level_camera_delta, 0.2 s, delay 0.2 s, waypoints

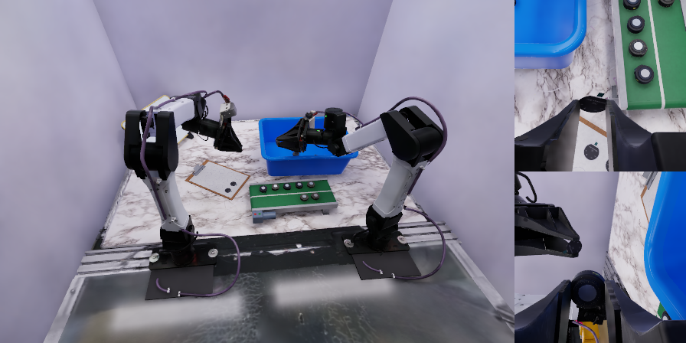R 91 520 724, -94 12 31, 17 97 14, 28. L -62 511 679, 93 36 4, 6 -3 -100, 22. Camera 710, 0 68 73, 100 0 0

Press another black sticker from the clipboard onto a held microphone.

R490464476484520527486 L535457501503500476491
